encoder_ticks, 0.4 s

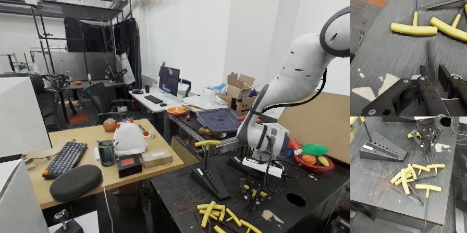R joints -1 58 -7 -113 63 138 11, 447 18 29, -14 54 -83, 97 22 -2, 23. Camera 251 595 618, 71 -60 -36, -64 -77 1
2038,2706,1967,764,2768,3614,2170,23

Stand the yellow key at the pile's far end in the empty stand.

2029,2737,1974,794,2775,3619,2151,22
